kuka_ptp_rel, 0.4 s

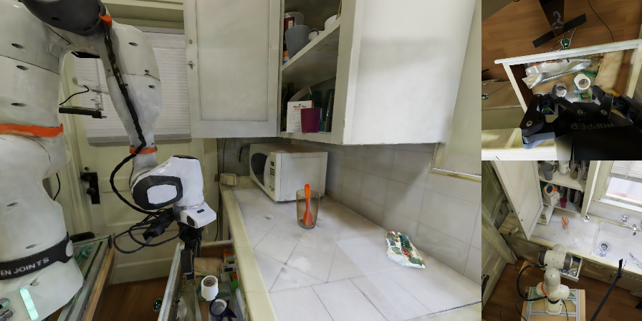R joints -5 11 -5 -164 -18 178 32, 341 -44 -34, 2 -3 -100, 42 91 -2, 87. Camera 260 -535 384, 44 88 -18, 90 -44 -1

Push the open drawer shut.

PTP_REL {A1 2.02, A2 -2.39, A3 4.65, A4 -2.61, A5 1.98, A6 -3.76, A7 2.95}
